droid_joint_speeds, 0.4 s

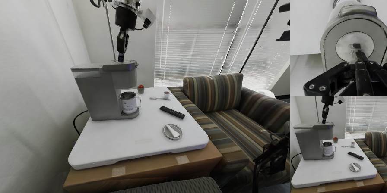R joints -10 49 35 -66 -17 121 -34, 785 202 318, 17 21 -96, -78 62 0, 2. Camera 393 409 375, 65 -57 -50, -67 -75 -2

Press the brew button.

[-0.35, -0.44, 0.14, -0.43, 0.17, -0.04, -0.11, 0.32]
